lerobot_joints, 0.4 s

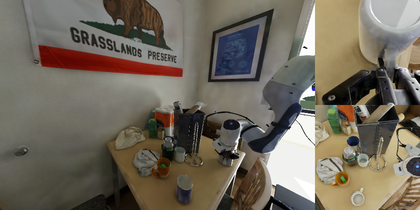R joints -38 15 18 -145 -82 152 -51, 431 -187 71, 10 -46 -88, -97 -25 2, 13. Camera 255 565 571, 77 -60 -21, -61 -79 2
{"j1.pos": -38.3, "j2.pos": 15.1, "j3.pos": 18.2, "j4.pos": -144.6, "j5.pos": -81.8, "j6.pos": 151.7, "j7.pos": -51.1, "grip.pos": 15}

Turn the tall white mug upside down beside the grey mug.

{"j1.pos": -34.5, "j2.pos": 18.1, "j3.pos": 17.6, "j4.pos": -143.3, "j5.pos": -93.4, "j6.pos": 145.5, "j7.pos": -37.6, "grip.pos": 0}
